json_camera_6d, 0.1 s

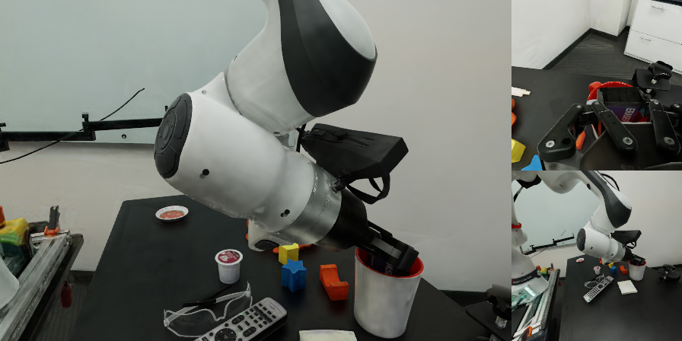R 192 109 402, 76 40 50, 43 25 -86, 50. Camera 346, 0 -96 -28
{"arm": {"position": [0.192, 0.109, 0.402], "rotation": [0.477, -0.879, -0.018, 0.435, 0.253, -0.864], "gripper": 0.050}}

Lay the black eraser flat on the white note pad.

{"arm": {"position": [0.189, 0.095, 0.394], "rotation": [0.484, -0.875, -0.014, 0.429, 0.251, -0.868], "gripper": 0.010}}
